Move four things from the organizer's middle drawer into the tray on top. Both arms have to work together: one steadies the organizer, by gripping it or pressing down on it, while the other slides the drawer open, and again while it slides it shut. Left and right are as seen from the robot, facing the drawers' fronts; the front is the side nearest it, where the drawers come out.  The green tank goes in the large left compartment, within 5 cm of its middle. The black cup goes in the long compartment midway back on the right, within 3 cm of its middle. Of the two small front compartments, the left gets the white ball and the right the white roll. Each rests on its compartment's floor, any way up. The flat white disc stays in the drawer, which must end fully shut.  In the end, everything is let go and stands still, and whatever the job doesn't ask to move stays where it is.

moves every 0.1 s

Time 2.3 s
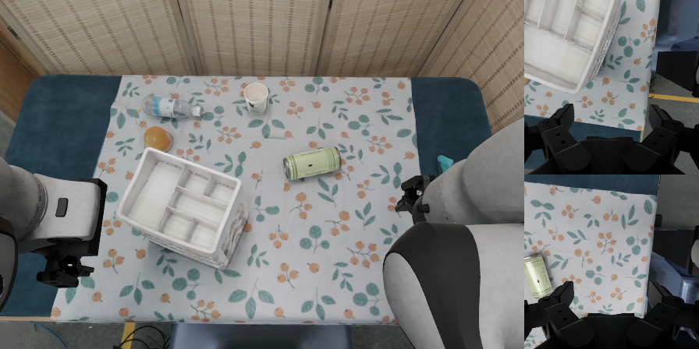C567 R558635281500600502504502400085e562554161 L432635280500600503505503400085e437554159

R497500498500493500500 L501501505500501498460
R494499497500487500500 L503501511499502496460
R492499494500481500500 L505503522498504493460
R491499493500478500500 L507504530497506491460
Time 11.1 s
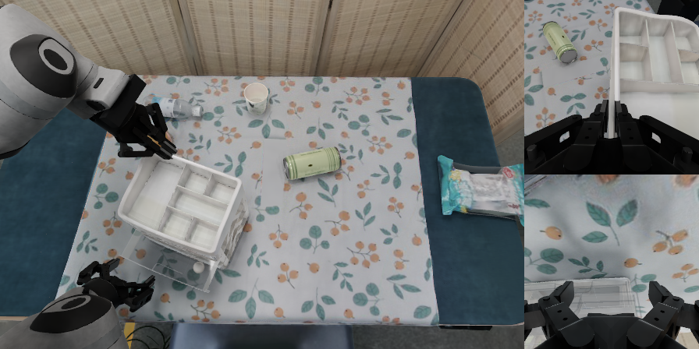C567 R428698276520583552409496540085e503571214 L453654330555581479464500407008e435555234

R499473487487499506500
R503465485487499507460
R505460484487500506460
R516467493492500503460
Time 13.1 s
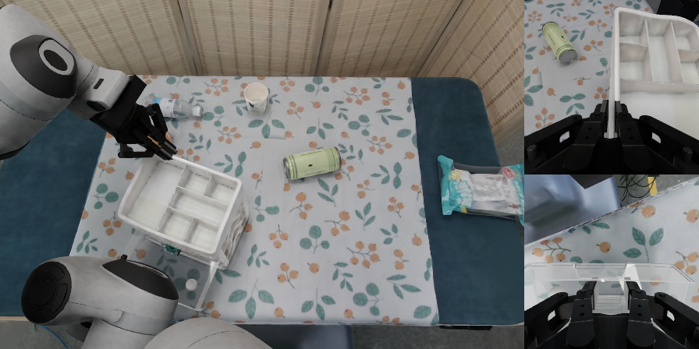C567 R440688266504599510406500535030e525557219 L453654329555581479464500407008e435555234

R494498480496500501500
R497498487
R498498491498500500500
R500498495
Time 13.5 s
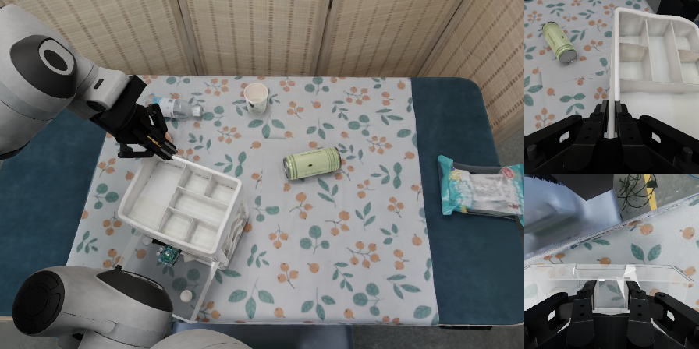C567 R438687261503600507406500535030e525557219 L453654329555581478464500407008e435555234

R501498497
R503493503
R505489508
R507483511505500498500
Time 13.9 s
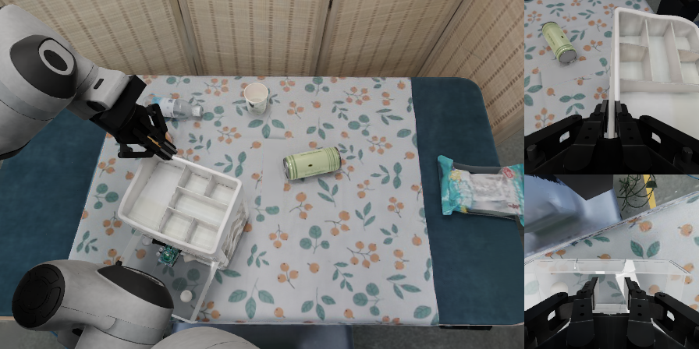C567 R439685264503600507406500535030e526556218 L453654329555581478464500407008e435555234

R507481510510500496500
R507481508515500493512
R509481509517500492512
R511483513518500492509
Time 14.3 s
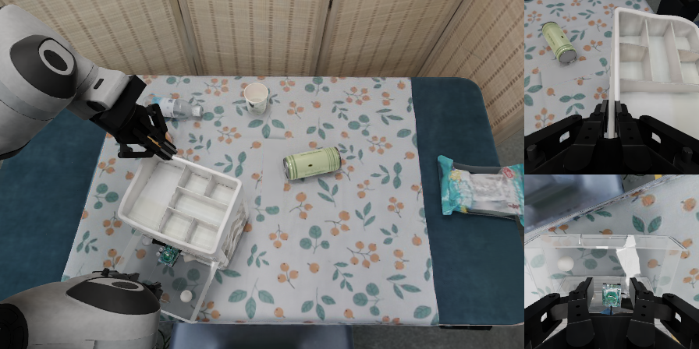C567 R442677268511595528406500535042e528554215 L453654329555581478464500407008e435555234

R510485513518500493500
R510491513515501494500
R509495514512501495500
R508500513507500497500
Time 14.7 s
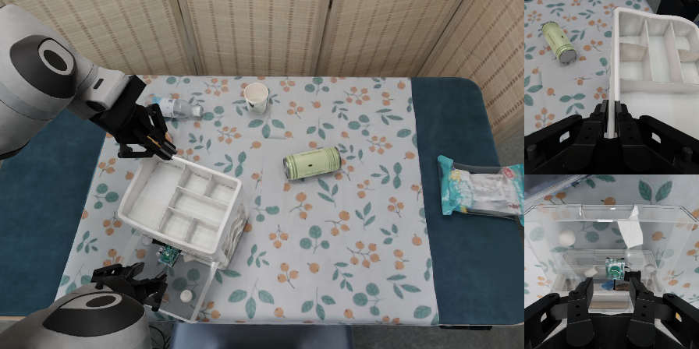C567 R445675273517587545406500535042e528554213 L453654329555581478464500407008e435555234

R505503511505500498500
R503502506
R501500502
R500498500
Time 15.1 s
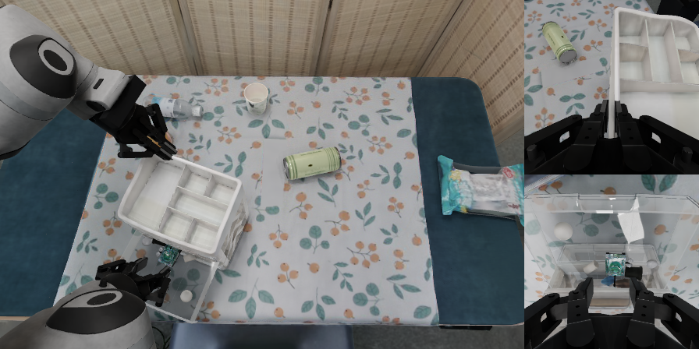C567 R446676275518586548406500535042e527554213 L453654329555581478464500407008e435555234

R501498501
R502499501
hold
hold
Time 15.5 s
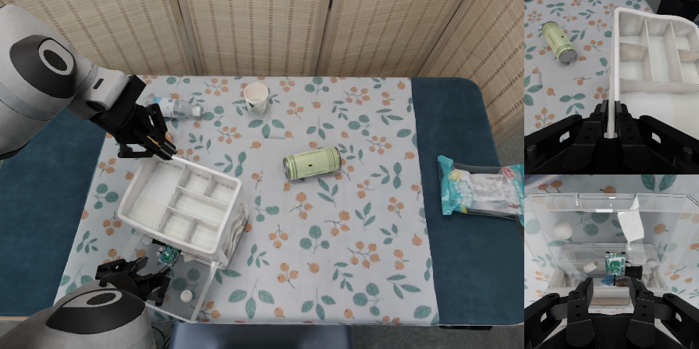C567 R446675275518586548406500535042e527554213 L453654329555581479464500407008e435555234

hold
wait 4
R500506503
R500512507499500501500
R501522513
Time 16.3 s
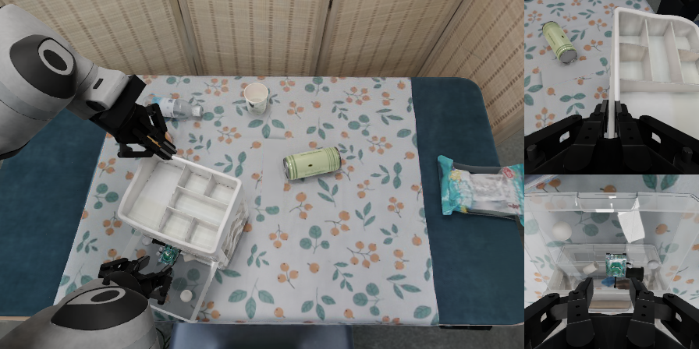C567 R446678276518586548406500535042e526555214 L453654329555581479464500407008e435555234

R502528517498500501500
R501526516
R499522513498500501500
R499514509
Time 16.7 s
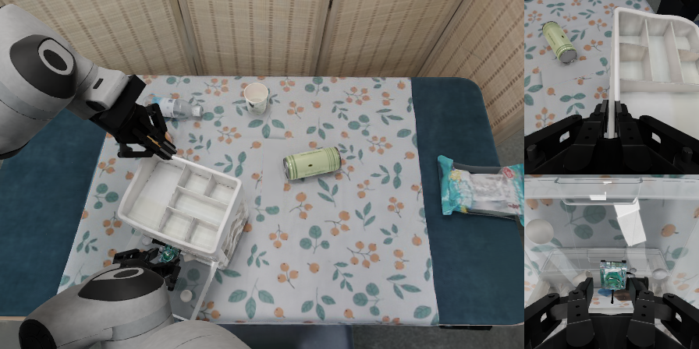C567 R447688282518587546407500536042e521559219 L453654329555581479464500407008e435555234

R500510506
R500505503500500500460
R499502501500500500460
R499501501500500500461
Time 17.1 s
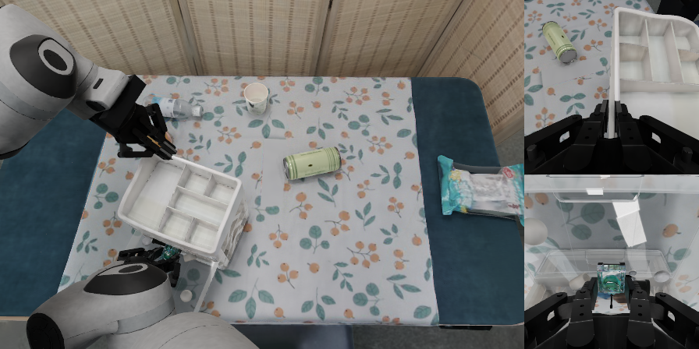C567 R447690283517587545407500536031e520560220 L453654329555581479464500407008e435555234

R499501501500500500469
R499501501500500500469
R499501501500500500469
R497499496
R495496491
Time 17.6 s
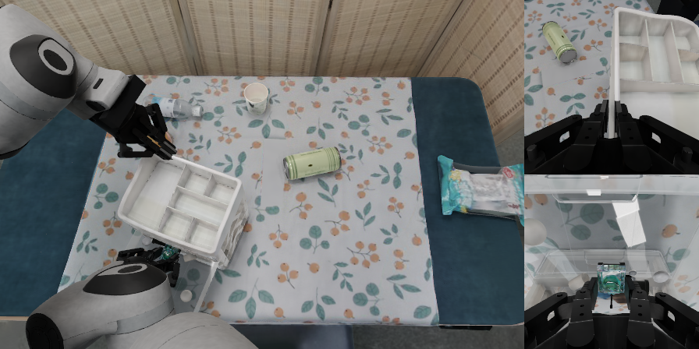C567 R447690282517587545406500535031e520559220 L453654329555581479464500407008e435555234

R491489481499499501490
R489483475499498501490
R489470475499496501490
R489463477499495501490
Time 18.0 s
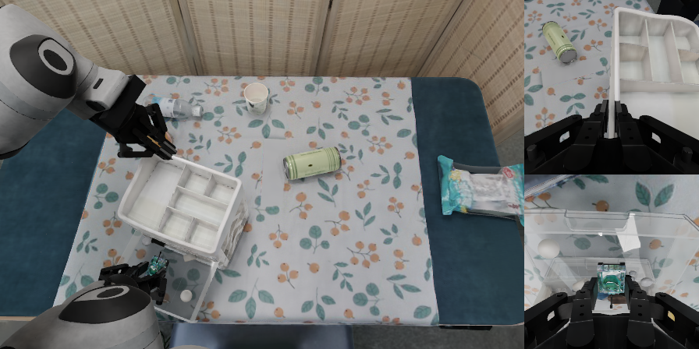C567 R442681273513588545405498531031e524556216 L453654329555581479464500407008e435555234

R492451490499494502490
R498445501499493502490
R503445517499493502490
R505448524499493501490
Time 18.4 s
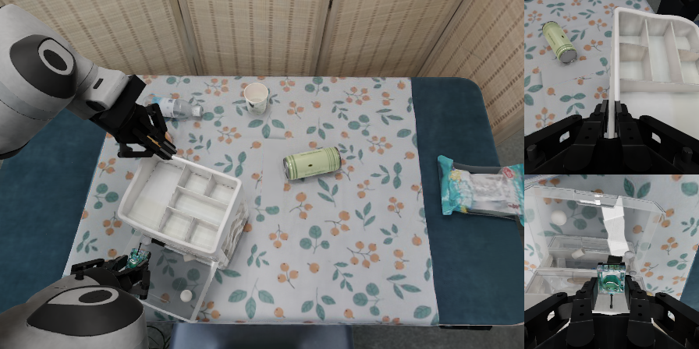C567 R440662274507589546403496523031e535551211 L453654329555581479464500407008e435555234

R506462532500495500490
R506472537500497500490
R508490542
R507501544500500499490
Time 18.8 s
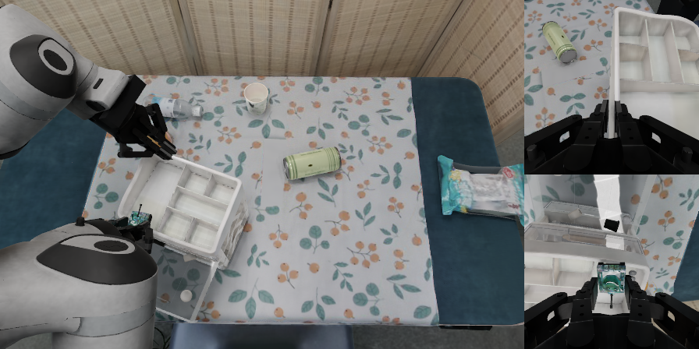C567 R443650292505588547402496518031e538550212 L453654329555581479464500407008e435555234

R504513538
R501518530
R500518519501499500490
R501517514
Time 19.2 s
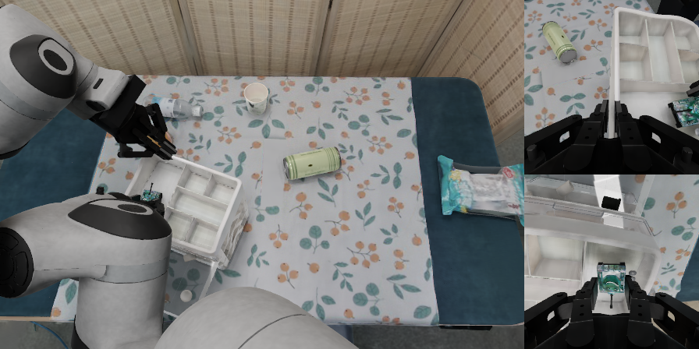C567 R444656303506588547402497518031e533553218 L453654329555581479464500407008e435555234

R500512508
R500509505501501500490
R500503503
hold
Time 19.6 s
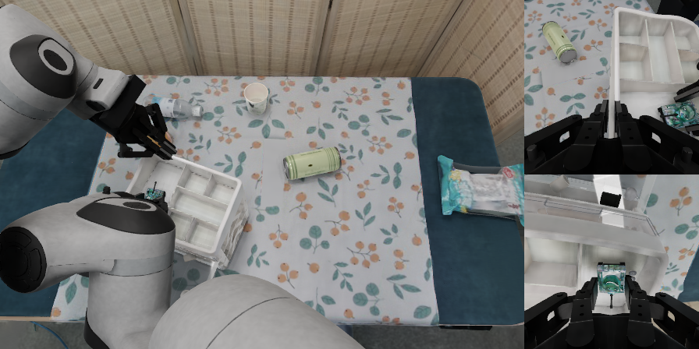C567 R444660305506587548402497518031e531554220 L453654329555581479464500407008e435555234

hold
hold
hold
R499499500500500500514
R500499499500500500507
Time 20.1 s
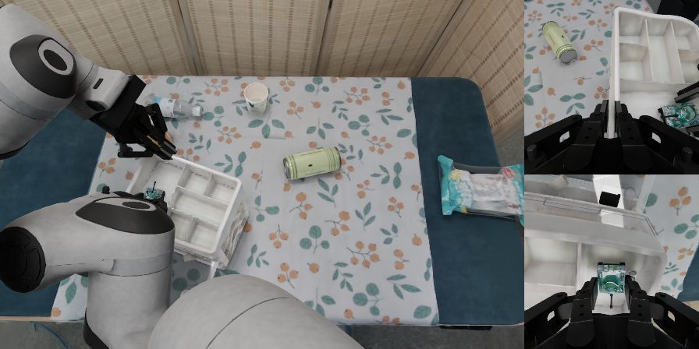C567 R443660305506587548402496518034e531554220 L453654329555581479464500407008e435555234

R499495496500500500507
R498492492
R495488482
R493488473
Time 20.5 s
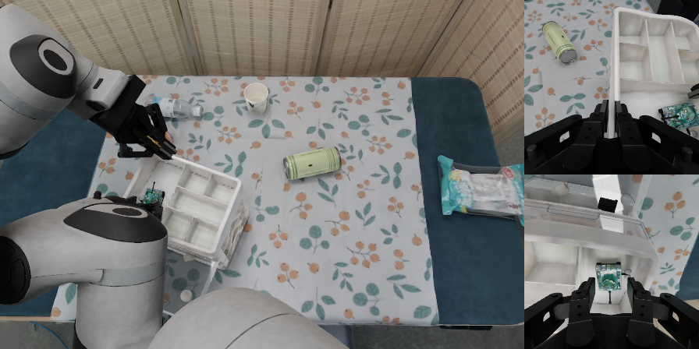C567 R442657303506587548402496518038e532553219 L453654329555581479464500407008e435555234

R489493463501500500506
R486497458502501501506
R488507462504503502500
R493514469506504502500
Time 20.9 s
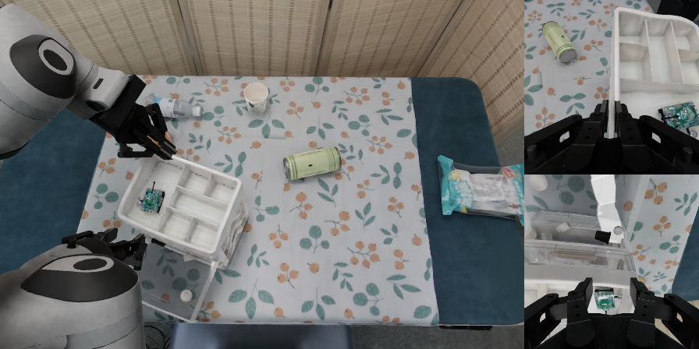C567 R437656286505586550402494520044e533552213 L453654329555581479464500407008e435555234

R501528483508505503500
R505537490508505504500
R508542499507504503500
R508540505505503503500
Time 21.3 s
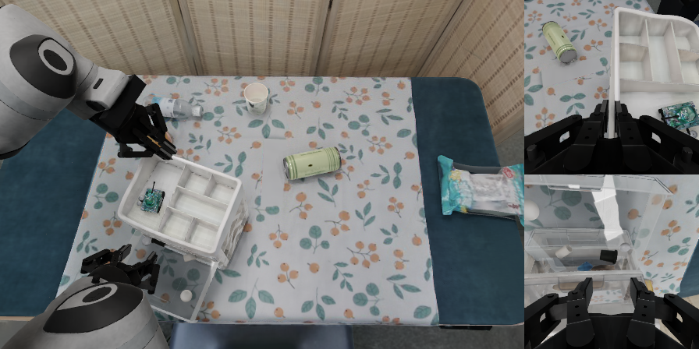C567 R439670281506581558404488526044e529554214 L453654329555581479464500407008e435555234

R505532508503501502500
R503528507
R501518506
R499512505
